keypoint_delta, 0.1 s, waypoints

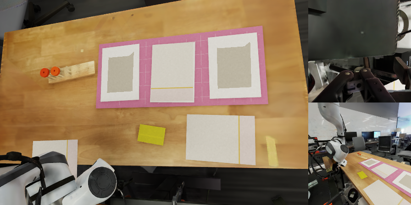R -470 689 -205, -66 69 -29, -72 -70 -5, 37. Camera 706, -26 95 16, 97 26 0

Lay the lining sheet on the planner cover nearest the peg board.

R499496514496497499502503500
